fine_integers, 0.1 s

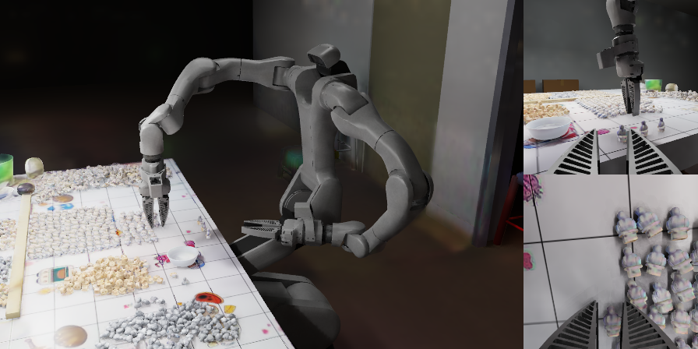R 279 -92 20, -1 -12 -99, 100 -6 0, 27. L 21 113 59, 89 -45 2, -45 -89 0, 32. Base. Camera 467 1606 805, -30 -89 -34, -95 31 0
27920,-9225,1968,22232,20980,-1393,2718,2115,11347,5859,19412,-4630,19807,3239,0,0,0

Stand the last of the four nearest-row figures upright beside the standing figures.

28037,-9650,1962,22205,21001,-1397,2668,2113,11343,5873,19412,-4606,19793,3322,-11,0,-3
